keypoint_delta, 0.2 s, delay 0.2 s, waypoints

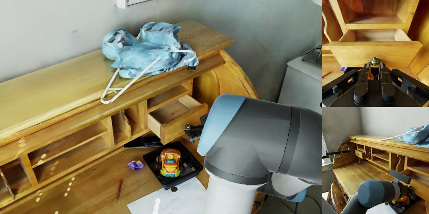R 105 769 832, -53 50 69, 79 0 61, 21. Camera 798, 0 62 78, 100 0 0

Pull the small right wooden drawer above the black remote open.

R506500492517500513485500488
